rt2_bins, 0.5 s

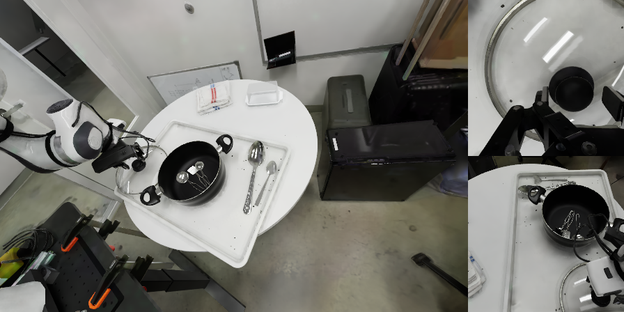R 419 244 78, -1 14 -99, -86 50 8, 66. Camera 391 -463 604, 35 49 -80, 52 -81 -26

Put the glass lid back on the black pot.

0 128 128 128 128 128 128 64
